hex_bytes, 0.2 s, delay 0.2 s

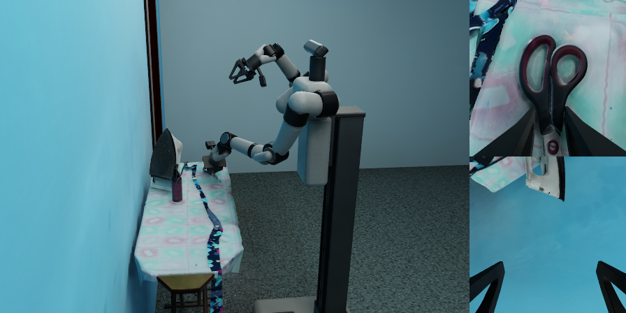R -4 398 2057, -78 62 -10, -20 -39 -90, 89. L -107 843 2112, -17 79 59, 96 0 29, 28. Camera 861, 0 34 94, 100 0 0

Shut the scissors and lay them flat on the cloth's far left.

82B7B68957B783E8B627D7D47E36F880F7FF7E2FFF
